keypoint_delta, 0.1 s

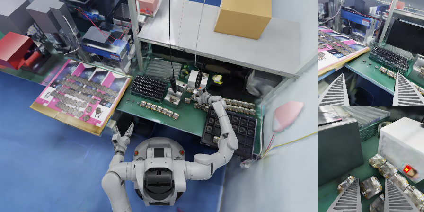R 314 1355 801, -33 74 59, 86 -1 50, 60. L -266 1229 464, 0 35 94, 95 -29 11, 119. Camera 1406, 0 89 46, 100 1 0

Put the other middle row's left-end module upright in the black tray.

R499516500496500496504500500
